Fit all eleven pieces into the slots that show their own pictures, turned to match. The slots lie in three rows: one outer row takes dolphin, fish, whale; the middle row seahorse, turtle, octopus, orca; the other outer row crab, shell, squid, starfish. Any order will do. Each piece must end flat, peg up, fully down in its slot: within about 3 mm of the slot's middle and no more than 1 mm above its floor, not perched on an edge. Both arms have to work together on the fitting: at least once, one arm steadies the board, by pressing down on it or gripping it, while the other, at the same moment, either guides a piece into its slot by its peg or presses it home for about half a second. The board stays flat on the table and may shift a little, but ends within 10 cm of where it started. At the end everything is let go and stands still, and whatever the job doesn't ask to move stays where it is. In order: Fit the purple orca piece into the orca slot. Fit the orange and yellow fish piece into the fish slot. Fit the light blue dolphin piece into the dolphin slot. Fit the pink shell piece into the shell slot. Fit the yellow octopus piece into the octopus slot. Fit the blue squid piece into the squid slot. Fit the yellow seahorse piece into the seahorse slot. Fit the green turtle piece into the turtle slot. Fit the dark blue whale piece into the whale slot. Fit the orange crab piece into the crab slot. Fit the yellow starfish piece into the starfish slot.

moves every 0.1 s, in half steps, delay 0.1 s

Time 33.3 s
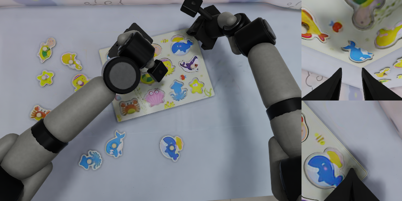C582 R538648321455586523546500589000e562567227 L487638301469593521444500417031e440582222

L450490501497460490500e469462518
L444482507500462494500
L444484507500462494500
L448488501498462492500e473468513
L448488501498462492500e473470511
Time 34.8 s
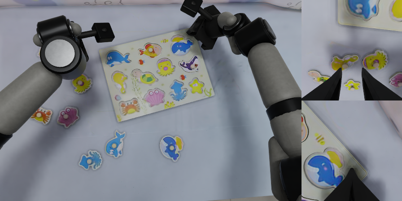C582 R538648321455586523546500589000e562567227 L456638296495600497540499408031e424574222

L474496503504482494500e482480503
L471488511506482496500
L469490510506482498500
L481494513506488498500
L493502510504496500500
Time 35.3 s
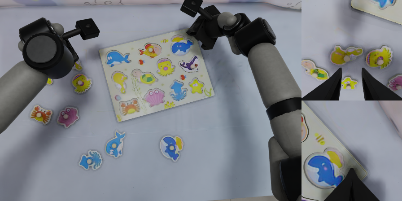C582 R538648321455586523546500589000e562567227 L450640295499600498553499415031e421573221

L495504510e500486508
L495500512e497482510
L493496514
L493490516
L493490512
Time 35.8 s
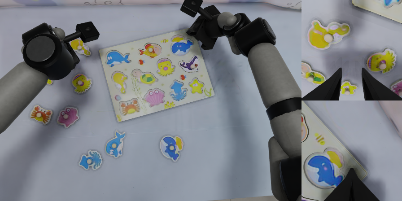C582 R538648321455586523546500589000e562567227 L450643294500600498555499416031e421573221

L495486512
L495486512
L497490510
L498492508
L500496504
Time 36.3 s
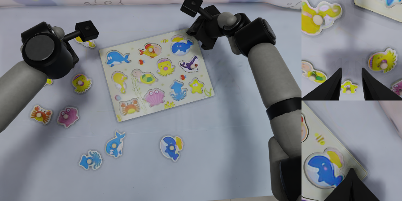C582 R538648321455586523546500589000e562567227 L450642295499600499555499416031e420573221

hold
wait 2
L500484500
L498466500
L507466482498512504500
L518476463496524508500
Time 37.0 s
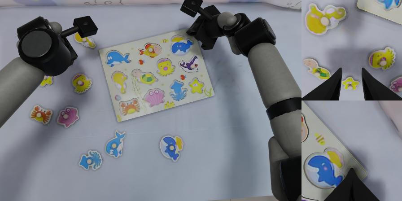C582 R538648321455586523546500589000e562567227 L450638296499600500554501416031e420571222

L527494445493532510500
L523500441493534512500e478460499
L523502439493536514500e482456501
L523492449499538514500
L527490451501538514500
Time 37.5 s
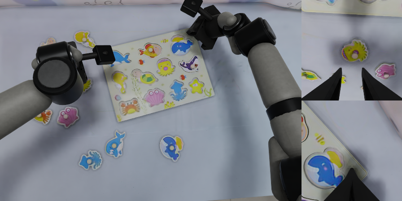C582 R538648321455586523546500589000e562567227 L457637282489599496528499404031e415563222

L525498445499536514500
L527498445499536514500
L529494445499538514500e507460510
L531496444499538514500e511458513
L531492448503538514500
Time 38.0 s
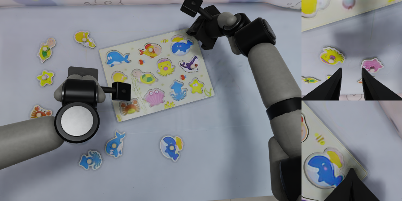C582 R538648321455586523546500589000e562567227 L463637268475597501496500400031e415555222

L537492448505538512500
L535496446503538512500
L533496446505536512500
L535494446507538512500
L537494444505538510500
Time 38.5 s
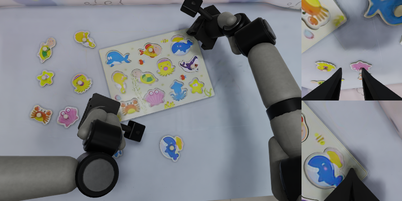C582 R538648321455586523546500589000e562567227 L471637255466593514463500407031e420549226

L535494446505538510500
L533496448507536510500
L531496450508532508500
L524496461506522506500
L520500471504518504500
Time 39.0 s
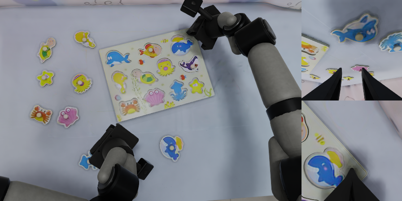C582 R538648321455586523546500589000e562567227 L478636242465589530437501422031e431545230

L513504473504518504500
L509506474504516506500e540492508
L509502482504510504500e534492508
L508504492
L500512496
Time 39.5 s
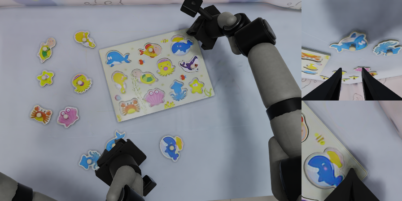C582 R538648321455586523546500589000e562567227 L482637237466587536428501431031e439544232

L496518496
L498518494
L500518492498502498500
L498512494
L496508494
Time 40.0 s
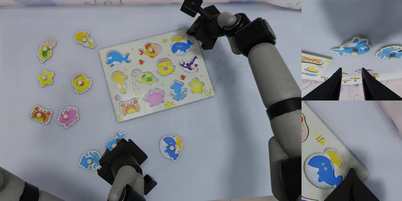C582 R538648321455586523546500589000e562567227 L483639237467587537427502431031e440546231

L494504498
L494504498
L494504498
L496504498
L496502498
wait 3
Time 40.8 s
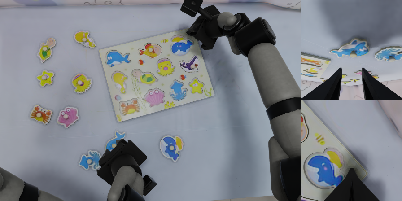C582 R538648321455586523546500589000e562567227 L483640237467587537427502431031e439547231

hold
L496508500
L492516502500500502500
L492524500
L496522500
L502520498
L504516500
